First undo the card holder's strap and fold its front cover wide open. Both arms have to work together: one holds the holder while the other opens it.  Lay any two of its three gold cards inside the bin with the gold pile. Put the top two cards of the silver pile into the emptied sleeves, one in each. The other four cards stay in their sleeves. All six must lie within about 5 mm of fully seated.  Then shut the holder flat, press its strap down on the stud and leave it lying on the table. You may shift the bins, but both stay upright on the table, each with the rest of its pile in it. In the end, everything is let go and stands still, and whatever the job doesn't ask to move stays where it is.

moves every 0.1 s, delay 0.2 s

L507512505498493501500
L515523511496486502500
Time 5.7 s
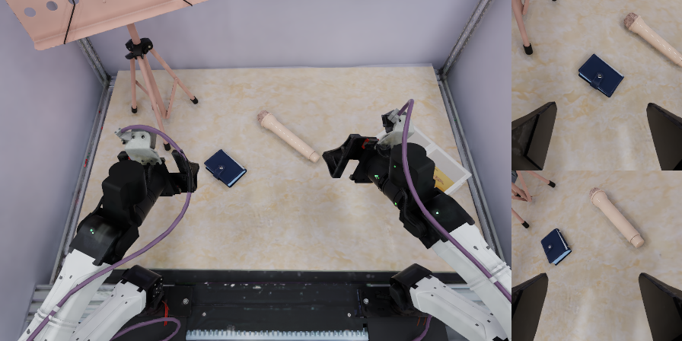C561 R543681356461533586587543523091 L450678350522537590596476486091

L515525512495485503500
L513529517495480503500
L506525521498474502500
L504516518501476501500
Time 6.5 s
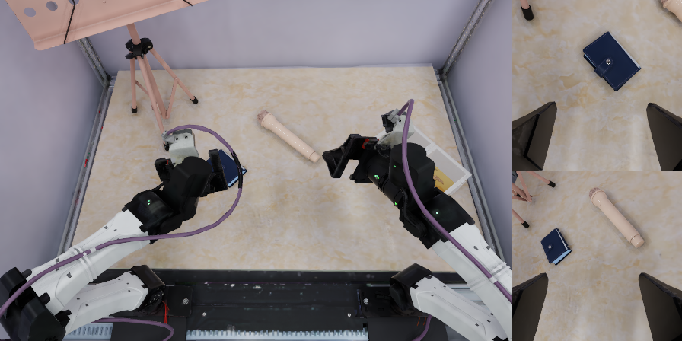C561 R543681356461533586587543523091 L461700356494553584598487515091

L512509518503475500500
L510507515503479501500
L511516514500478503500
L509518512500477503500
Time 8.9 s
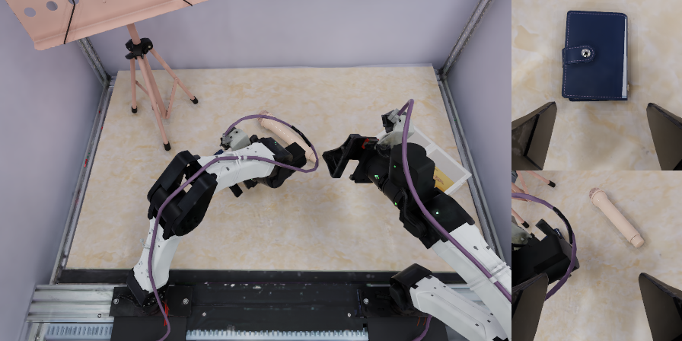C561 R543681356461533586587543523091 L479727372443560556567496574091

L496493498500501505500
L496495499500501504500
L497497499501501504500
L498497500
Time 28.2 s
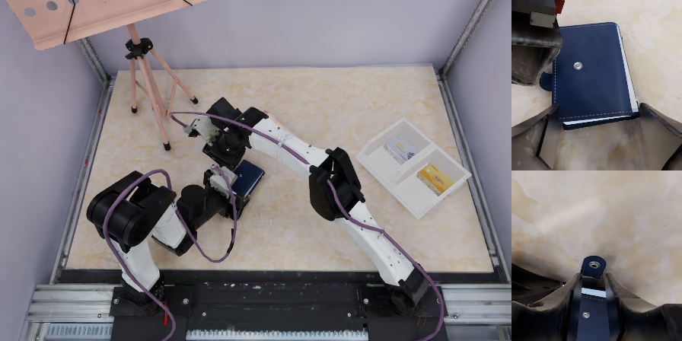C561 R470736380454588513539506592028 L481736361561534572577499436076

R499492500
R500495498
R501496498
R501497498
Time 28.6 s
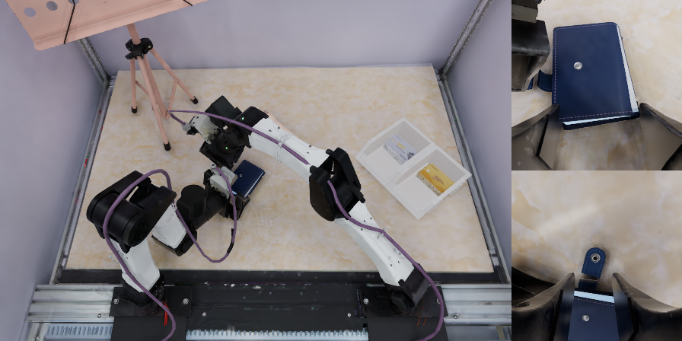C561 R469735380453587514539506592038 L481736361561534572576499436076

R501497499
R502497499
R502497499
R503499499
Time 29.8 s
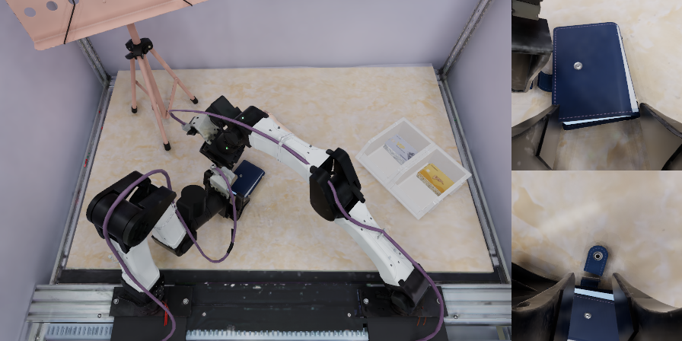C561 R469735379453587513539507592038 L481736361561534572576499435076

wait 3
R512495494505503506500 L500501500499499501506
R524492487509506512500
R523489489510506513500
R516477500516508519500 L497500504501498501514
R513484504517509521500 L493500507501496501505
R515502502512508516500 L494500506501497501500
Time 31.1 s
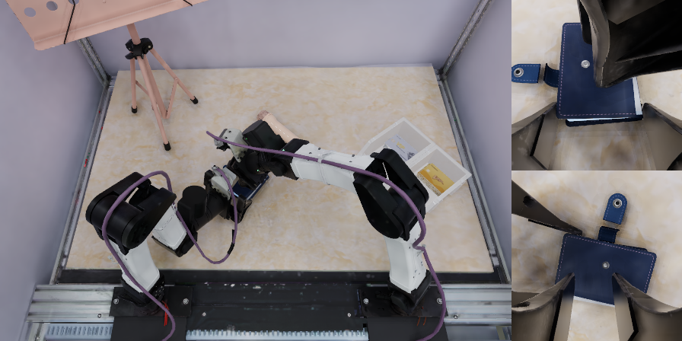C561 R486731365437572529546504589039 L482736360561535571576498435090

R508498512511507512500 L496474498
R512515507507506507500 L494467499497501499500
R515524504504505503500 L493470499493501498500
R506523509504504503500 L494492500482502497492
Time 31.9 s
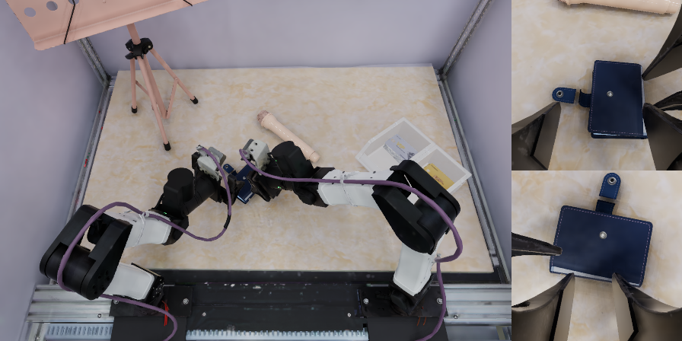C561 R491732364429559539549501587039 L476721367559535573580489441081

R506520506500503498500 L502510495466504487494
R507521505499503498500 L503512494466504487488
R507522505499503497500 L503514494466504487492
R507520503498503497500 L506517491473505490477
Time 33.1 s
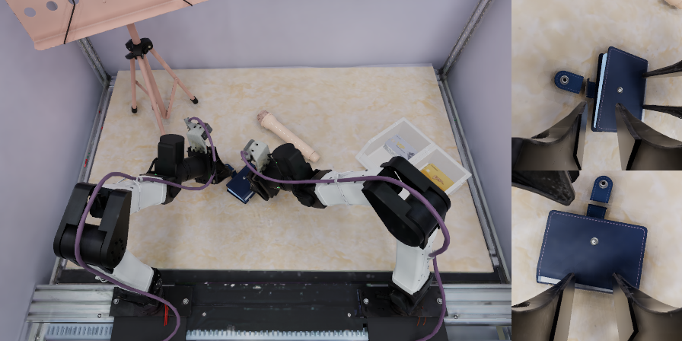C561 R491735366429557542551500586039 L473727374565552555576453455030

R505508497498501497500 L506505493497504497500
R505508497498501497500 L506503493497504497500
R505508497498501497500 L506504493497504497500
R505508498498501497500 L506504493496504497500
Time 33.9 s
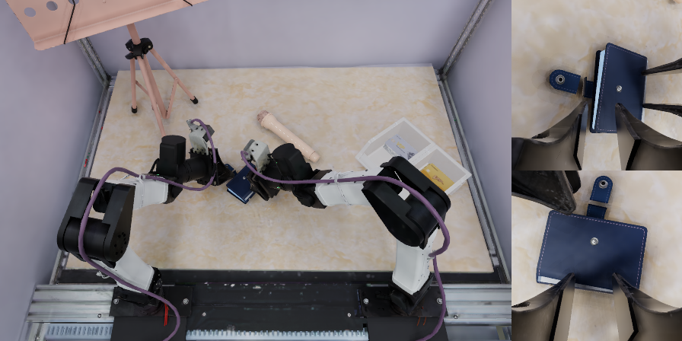C561 R491735366429557542551500586039 L474729372568552551573450454030

R504508498498501497500
R504508497498501497500
R504507498498501497500
R504507498498501497500
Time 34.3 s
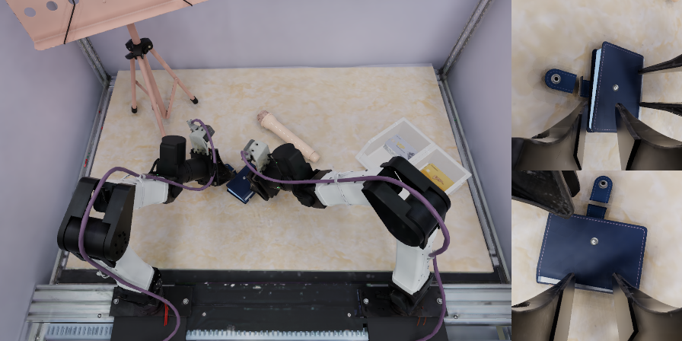C561 R491735366429557542551500586039 L475729372569552550572449454030

R504501497498501497500 L503503499500507501500
R503495496498501497500 L506506498500514501500
R508496492498507497500 L505505499500513501500
R512495490498512498500 L504501500502510501500
R513495489498513498500 L502497499502506500500
R510499490498510499500 L502496500503504500500
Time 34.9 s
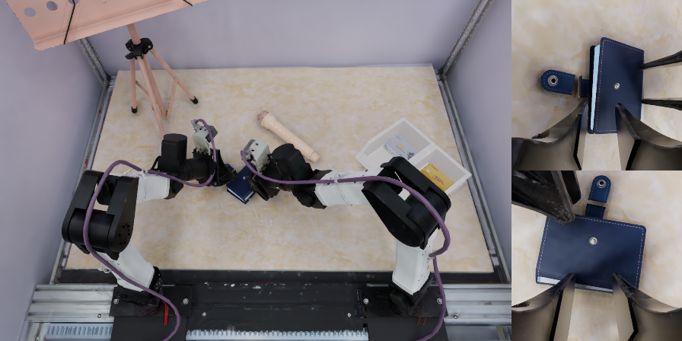C561 R492735366432557545555500583039 L476731372573553543568447449030

R505502491498506499500 L501496501502503501500
R501504492499504500500 L501496502503503501500
R499506493 L500497502502502501500
R498508494 L500497502
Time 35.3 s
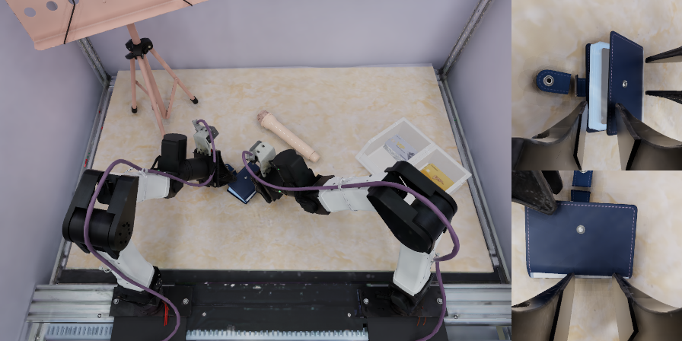C561 R495735365437558552563500578039 L476731371574552542567448447030

R497510495 L500498501
R497510494
R498510494498499498500
R500510492497498497500
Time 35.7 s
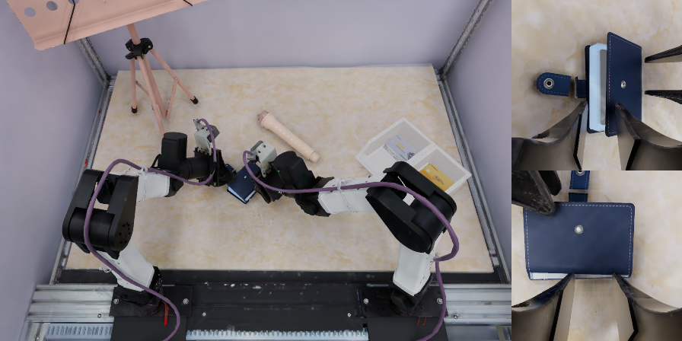C561 R495735366437556554565500576039 L476730371574552541566449446030

R500510492497498497500
R500510492497498497500
R500510492497498497500
R500510492497498497500
R500510492497498497500
R500510492497498497500
R500510492497498497500
R500510492497498497500
R500510492497498497500
R500510492497498497500
R500510492497498497500 L504499497
R500510492497498497500 L507500494
R500510492497498497500 L510500492
R500510492497498497500 L511499491
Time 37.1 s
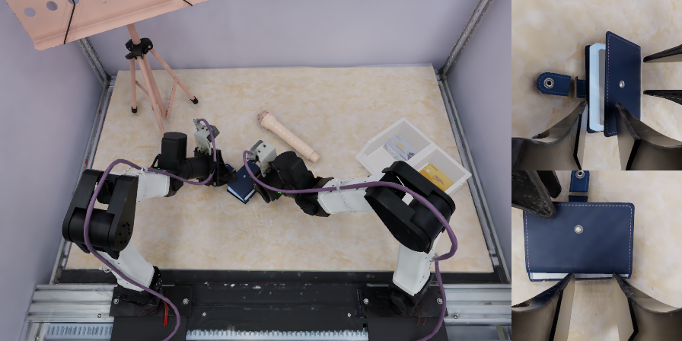C561 R495735366437556554565500576039 L476730371574552541566448446030

R500510492497498497500 L512496489
R500510492497498497500 L509494489
R500510492497498497500 L506492490
R500510492497498497500 L504493490498497502500
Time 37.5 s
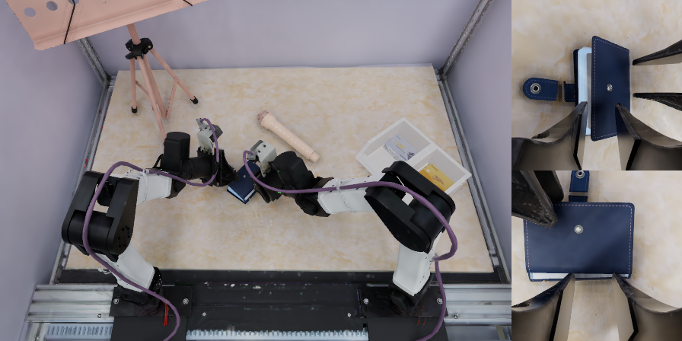C561 R495735366437556554565500576039 L480727370576550541565448444030

R500510492497498497500 L502499490497497502500
R500510492497498497500 L501505492496498503500
R500510492497498497500 L499508493496498503500
R500510492497498497500 L499509494496498503500
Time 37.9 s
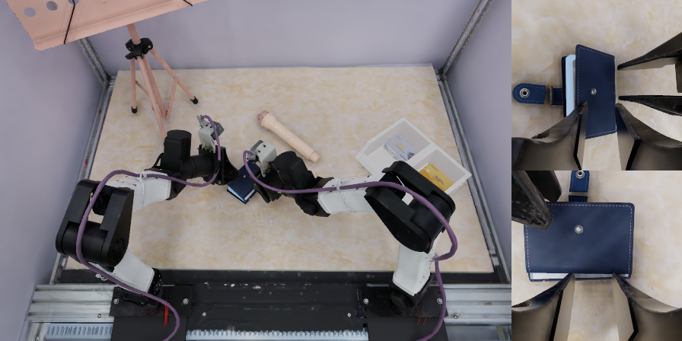C561 R495735366437556554565500576039 L481723369576549542565449443030

R500510492497498497500 L500508495498498502500
R500510492497498497500 L500507496498498502500
R500510492497498497500 L500506497
R500510492497498497500 L500506496
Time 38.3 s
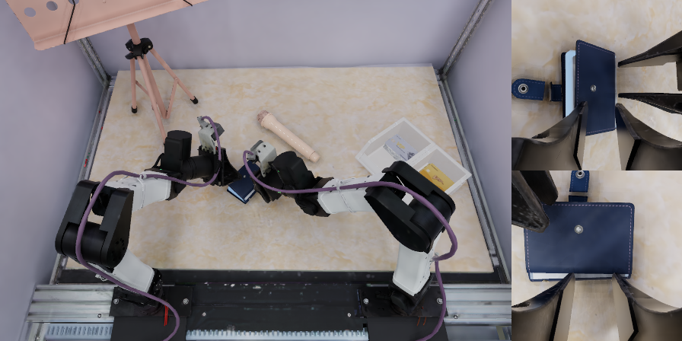C561 R495735366437556554565500576039 L481724369575551542566449445030

R500510492497498497500 L499505496
R500510492497498497500 L499504497
R500510492497498497500
R500510492497498497500
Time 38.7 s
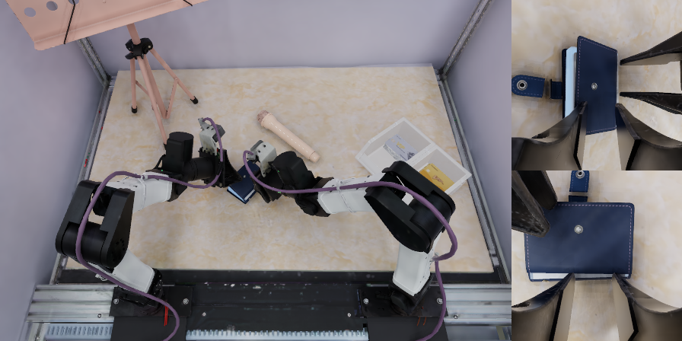C561 R495735366437556554565500576039 L481725368574552542567449446030

R500510492497498497500
R500510492497498497500 L492499506
R500510492497498497500 L485498513
R500510492497498497500 L484505514
R500510492497498497500 L487510514
R500510492497498497500 L497515507501503500500
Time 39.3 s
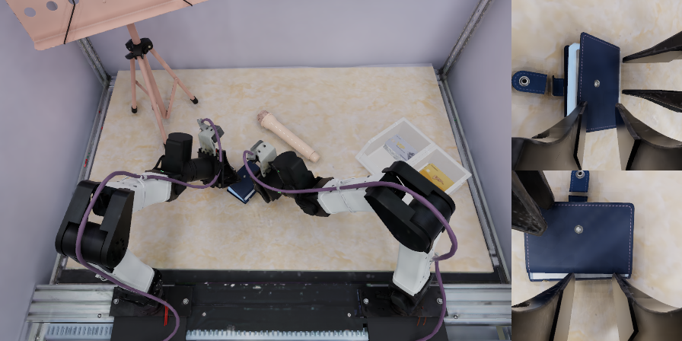C561 R495735366437556554565500576039 L478726369573553543568448448030

R500510492497498497500 L503514503502504499500
R500510492497498497500 L509507499504504499500
R500510492497498497500 L513505494504504499500
R500510492497498497500 L517504489502504499500
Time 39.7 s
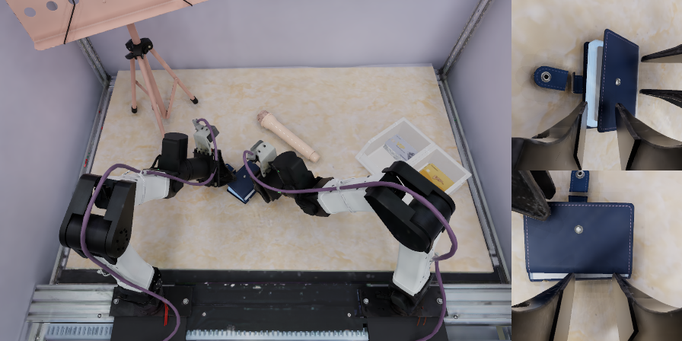C561 R495735366437556554565500576039 L476729371572554544569448449030

R500510492497498497500 L517503490
R500510492497498497500 L511501496
R500510492497498497500 L505499500
R500510492497498497500 L504498500
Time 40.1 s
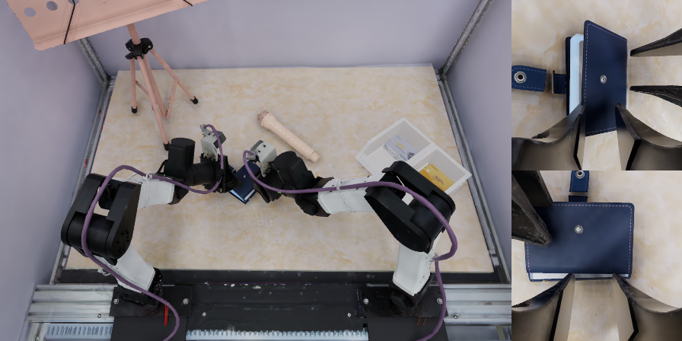C561 R495735366437556554565500576039 L481731367574553541567449446030

R500510492497498497500 L504494499
R500510492497498497500 L504489499
R500510492497498497500 L505484498
R500510492497498496500 L505481498
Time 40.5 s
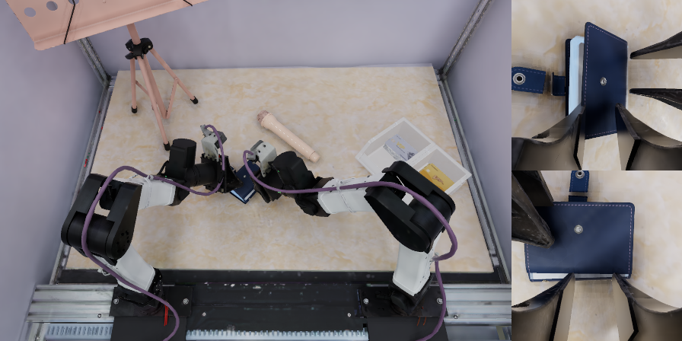C561 R495735366437556554565500576039 L481731367573553542568449447030

R500510492497498496500 L505485499
R500510492497498496500 L504490500
R500510492497498496500 L504493502
R500510492497497496500 L504493503
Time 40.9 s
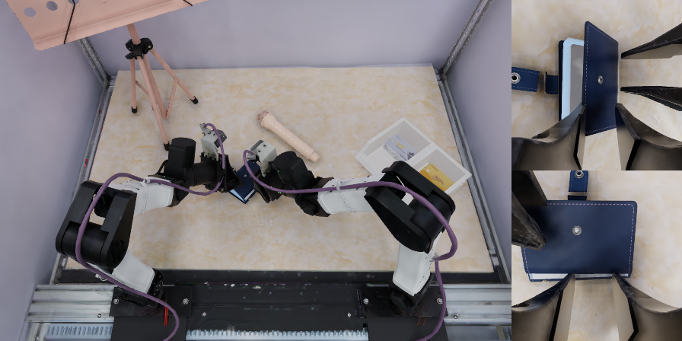C561 R495735366437556554565501576039 L481727366573553543568450446030

R500510492497497496500 L504493504
R500510492497497496500 L504492504
R500510492497497496500 L504492505
R500510492497497496500 L504494503
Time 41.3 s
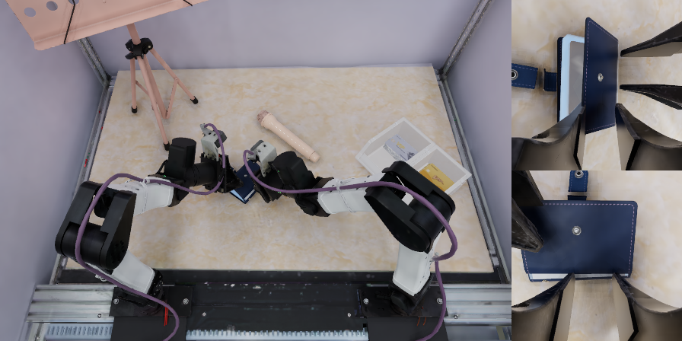C561 R495735366437556554565501576039 L481727366573554542568449447030

R500510492497497496500 L503496501
R500510492497497496500 L502499499
R500510492497497496500
R500510492498497496500
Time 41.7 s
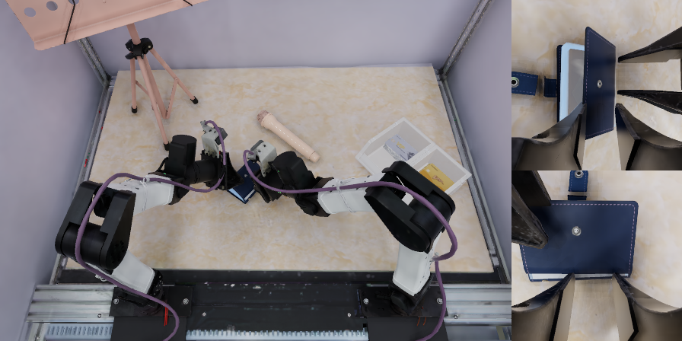C561 R495735366437556554565501576039 L482726367574553542567449446030

R500510492497497496500
R500510492497497496500
R500510492497497496500
R499510491497497496500
R500510491497497496500
R500505493498497496500
R499501494497497496500
R499496495497497496500
R499491496498497497500
R509489486498497497500
R520489474499497498500 L498501502
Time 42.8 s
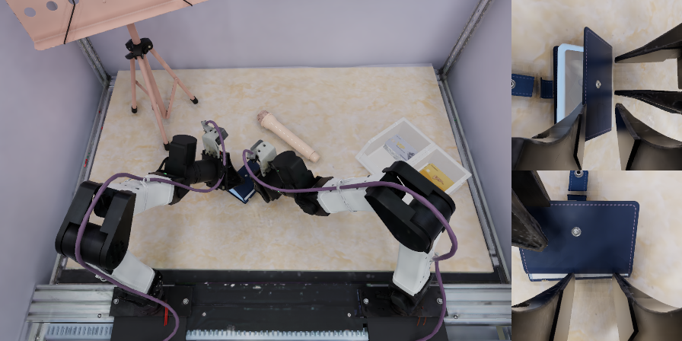C561 R495735366438558553565501576039 L483725366575552541566448445030

R522482470501496501500 L497502503
R518466473506495505500 L501497498503500503500
R515464474509493506500 L505492494507502505500
R507463482510493507500 L507490493508503506500
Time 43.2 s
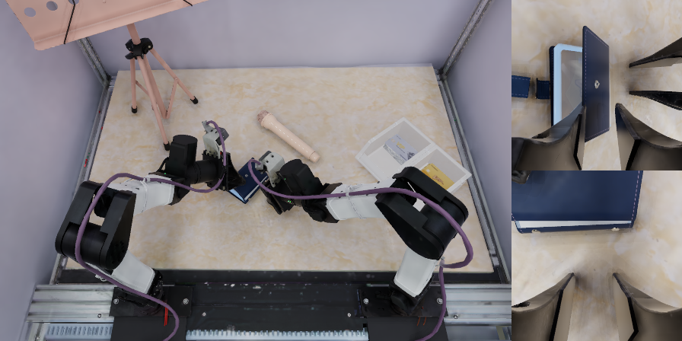C561 R507741356445567549566500575039 L483725366575552541565448445030

R502461485516488505490 L510490489513505509500
R499460489521484502490 L510495486515507512500
R500461486525480499484 L513502481517508515500
R498460484527478498491 L514507477519509516500
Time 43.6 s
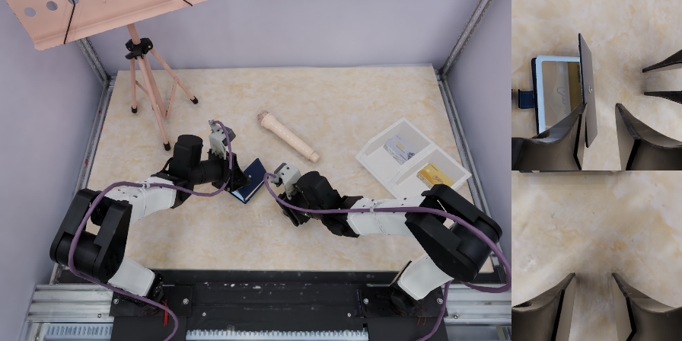C561 R517740348446568550564494577030 L489719363577549541562456435030

R491461490528477498492 L513515476519508517500
R487463496528477497500 L512519478520508517500
R482466502528477496500 L513522481521507517508
R479466505528478496500 L514524483522506516508
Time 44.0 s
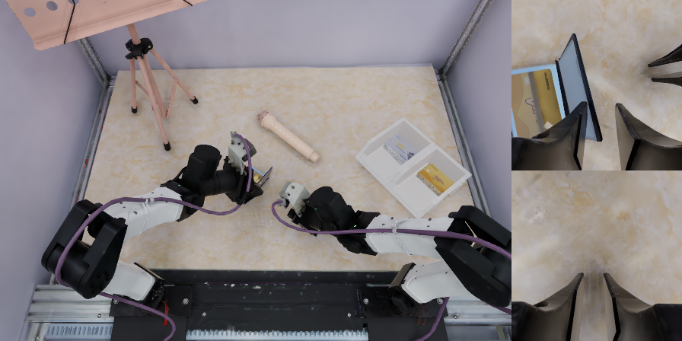C561 R522738342445566551548475584019 L498719352578551537555475420030

R476464507529478496500 L514528486518503512514
R474461509529478498500 L512532489513499508508
R473460510530477499500 L507537495508495506506
R472460510530477499500 L504536499506494504500
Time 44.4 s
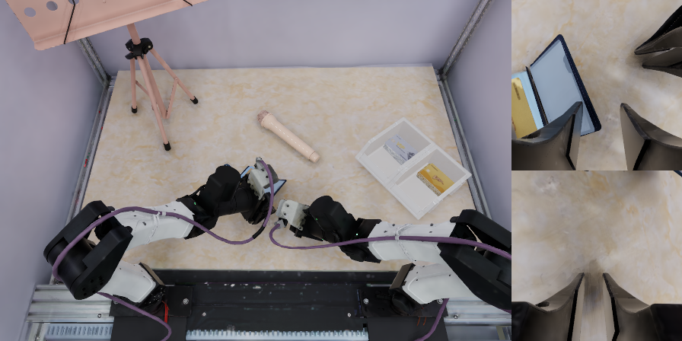C561 R524739340447567552527455585019 L506725343577553536547492412045

R470458510530477500500 L502522504505494502500
R468458509530477500500 L501511504504496501500
R469459509529478500500 L491489503504495500500
R471461508528478500500 L482476499503495501500
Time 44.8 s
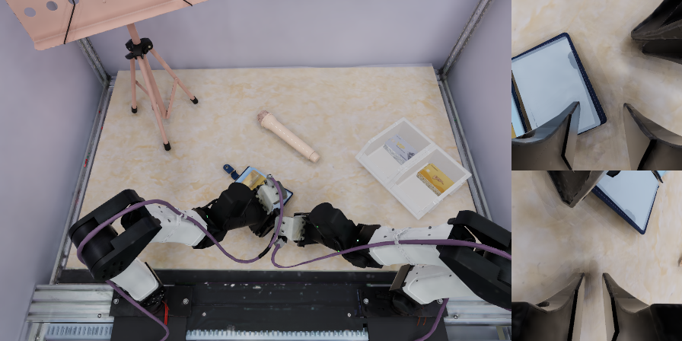C561 R524738341447565554505439579019 L509734341575554538547496412045

R471461508523482503500 L480477497502495501500
R471462507523482503500 L474477499501496502494
R470461506524480502500 L466489501499497505494
R470463504525479502500 L457505512497499506474
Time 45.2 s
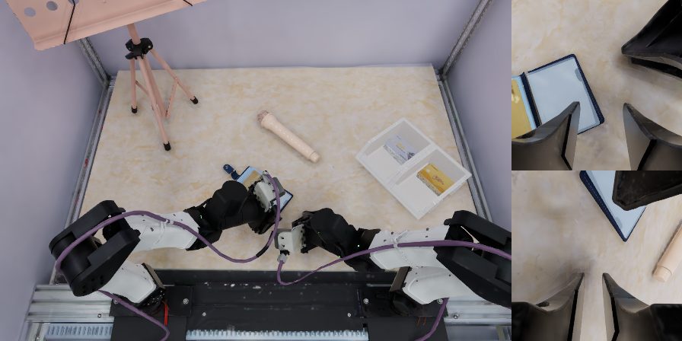C561 R524737341446563556487428568019 L508721341578546542548498412044

R471464504524480502500 L454510523499501504478
R470463505523482504500 L458517524499504503484
R469461505522482504500 L464522520499507503480
R469460505521483505500 L472520515500509502481
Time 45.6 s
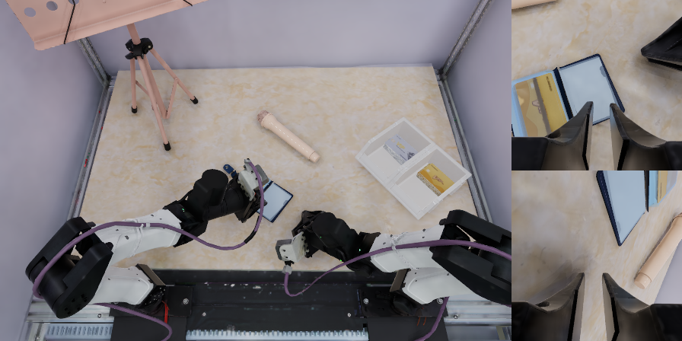C561 R524737341445562556469423555019 L496718349577545545552498414019

R470460504520484506500 L477518513500509501490
R471462504518485507500 L483513511502508500500
R471463503515488509500 L489510510502507500500
R471463503512490511500 L493509511503505500500
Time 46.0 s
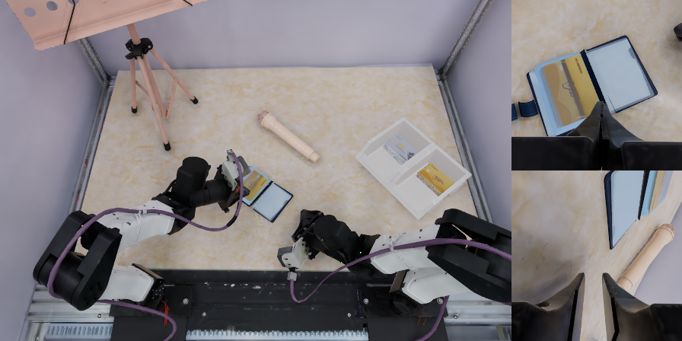C561 R523736341444560557458420543019 L488722354579546540547496412000

R471463503510492513500 L494509512503503501500
R472464503509493514500 L494507513503502501500
R472465503508493514500 L494504514503501501500
R474467503507494513500 L494504514503501500500
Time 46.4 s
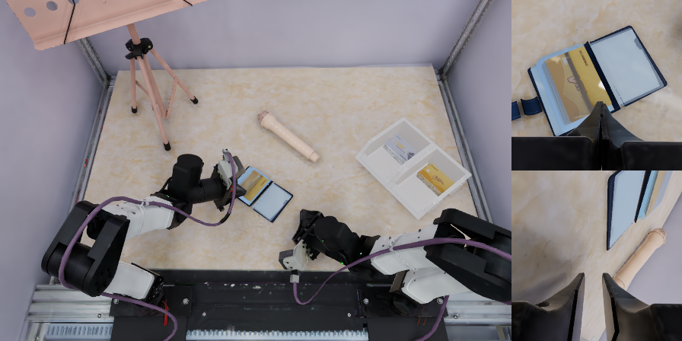C561 R522736341443559557455419538019 L487725355581546537544495410000

R479471503506495512500 L494505514503500501500
R483477503504497509500 L494506513
R488485503503498506500 L495504510
R493492502501499503500 L496502509
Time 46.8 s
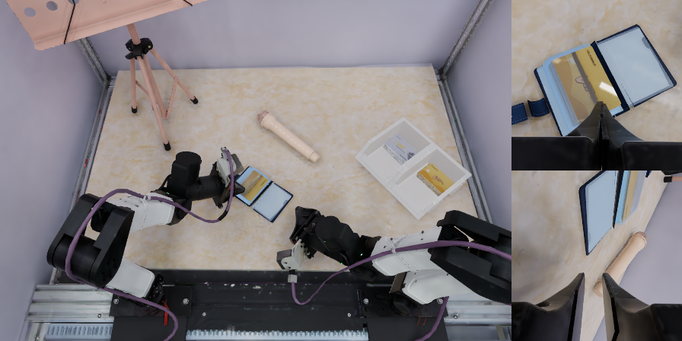C561 R518729341436551558461414532019 L486727357581546537543495410000

R497498501 L496502507
R501502500 L496502506
R501503500 L495503506
R502503500 L495503506
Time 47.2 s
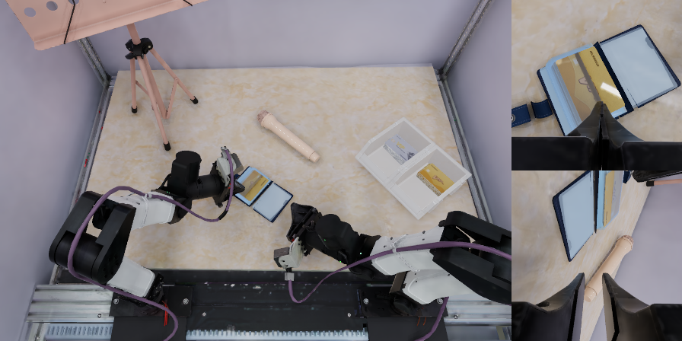C561 R516726342433547557463412530019 L486726358581545537543496410000

R502503500 L496503505
R502503500 L498501503
R502503500
R502503500
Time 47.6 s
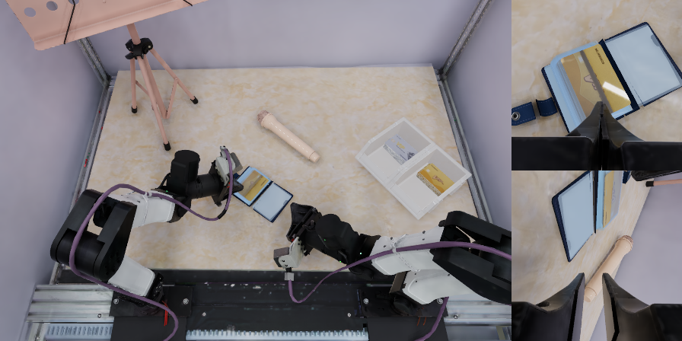C561 R516726342433547557463412530019 L485727359581546538543498410000

R502503500
R502503500
R502503500
R491502511501499502500
R480501521503498504500
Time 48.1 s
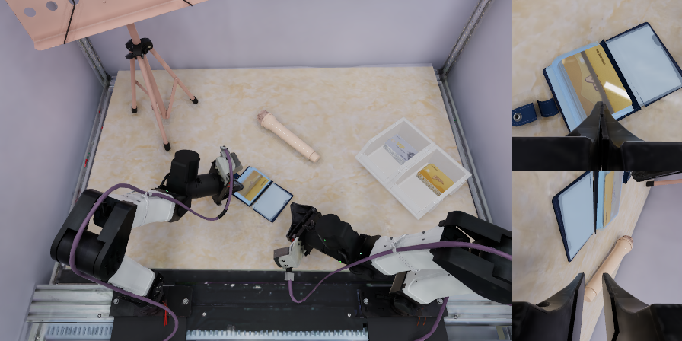C561 R516726342433548557463412530019 L485727359581546538543498410000

R479499522504498506500
R476491524507498509500
R475483522509497511500
R474482523509497511500
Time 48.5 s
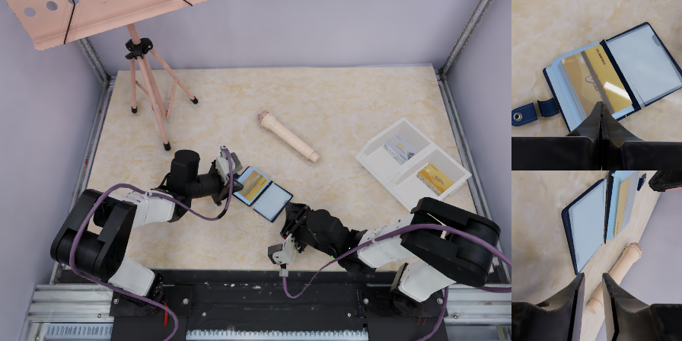C561 R512732346434550556461413531019 L485727360581546538543498410000

R480485519507497509500
R485487515506498507500
R487490512505498506500
R489493511504499505500
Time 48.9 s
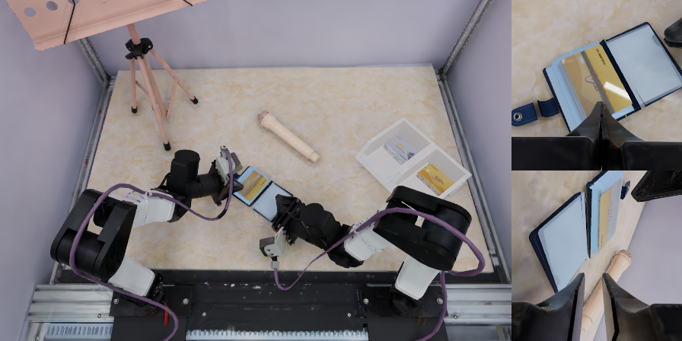C561 R505731351430544557465410527019 L485727360581546538543498410000

R491496510503499504500
R493495509503500503500
R492495509503500503500
R493496509503500503500
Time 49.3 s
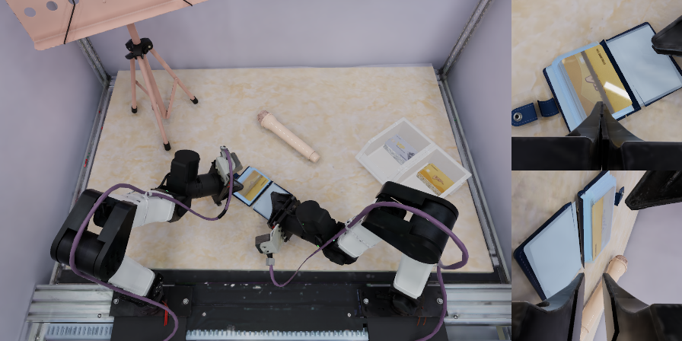C561 R502732353429542556466409526019 L485727360581546538543498410000

R495496508503500503500
R497495506503500503500
R499493505503500503500
R499492505503500503500
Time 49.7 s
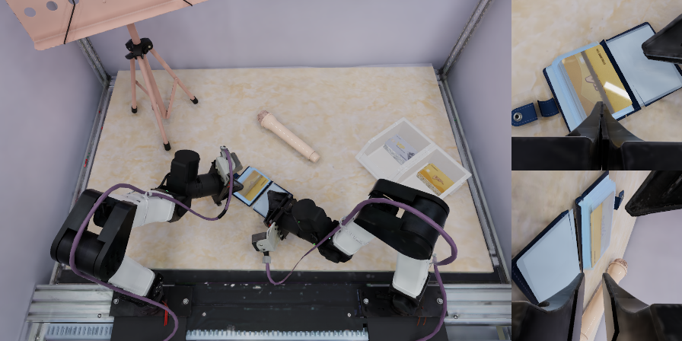C561 R500733354429542556466409526019 L485727360581546538543498410000

R499492505503500503500
R500493504503500503500
R500494504502500502500
R500496502
